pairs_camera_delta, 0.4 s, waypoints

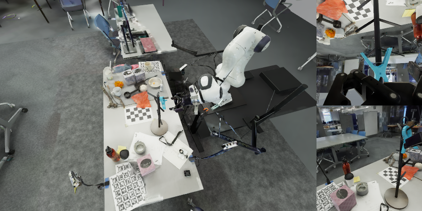R 87 -12 1036, -82 18 54, -17 82 -54, 87. Camera 1298, 0 -55 -83

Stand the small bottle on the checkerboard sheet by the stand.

position x=+50 y=-17 z=+11 rotation rx=-1.1 ry=+4.1 rz=+2.2 grip=+1
